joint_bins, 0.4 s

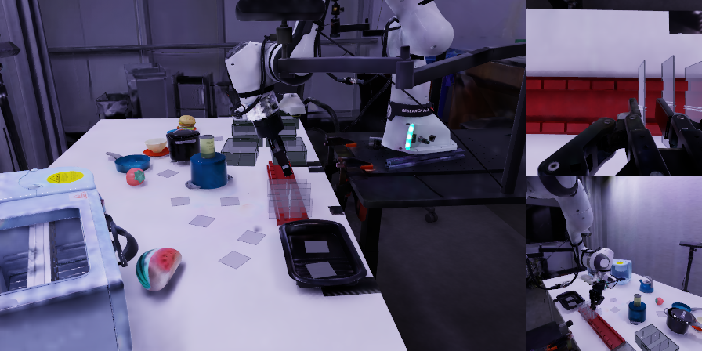R joints 10 23 13 -131 2 134 20, 386 201 91, -37 -2 -93, -3 100 -1, 22. Camera 500 1313 534, -4 -92 -38, -100 5 0

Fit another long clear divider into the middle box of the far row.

129 128 127 128 129 128 128 65
